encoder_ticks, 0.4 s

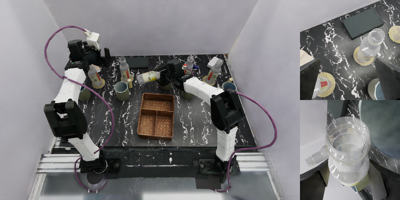R joints 29 117 87 -5 0 91, 497 9 137, 72 39 -57, -50 -28 -82, 60. L joints 7 103 92 -13 28 12, 528 308 250, 86 -36 -37, -38 -93 1, 90. Camera -98 44 853, 50 1 -86, 1 -100 -1
2384,3382,3041,1993,2049,3081,60,2130,3221,3093,1898,2363,2184,90

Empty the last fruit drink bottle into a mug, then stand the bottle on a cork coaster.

2342,3347,2951,2154,1866,3276,19,2130,3221,3093,1898,2363,2184,90
